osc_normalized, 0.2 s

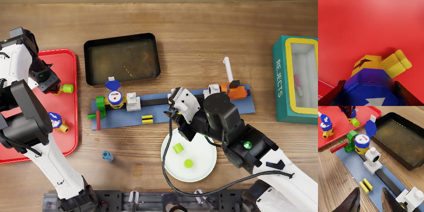R 240 3 212, 47 71 -53, 83 -55 0, 23. L 385 406 48, -1 -1 -100, 71 70 -1, 46. Camera 24 35 906, 31 0 -95, -1 -100 0

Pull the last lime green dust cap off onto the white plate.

[0.095, 0.058, 0.070, 0.054, 0.012, -0.119, -0.07, 0.013, -0.004, 0.156, 0.015, -0.033, -0.011, 0.29]
